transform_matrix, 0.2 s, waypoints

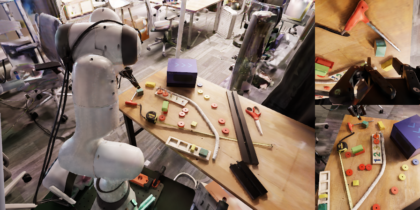R 567 270 86, 36 -24 -90, 58 81 1, 49. Camera -183 -295 781, 64 36 -68, 48 -88 -1
matrix: -0.730 0.584 0.355 0.567 0.532 0.812 -0.240 0.270 -0.428 0.014 -0.904 0.086; gripper: 0.049

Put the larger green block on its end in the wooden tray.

matrix: -0.732 0.591 0.339 0.574 0.534 0.807 -0.253 0.274 -0.423 -0.004 -0.906 0.078; gripper: 0.048
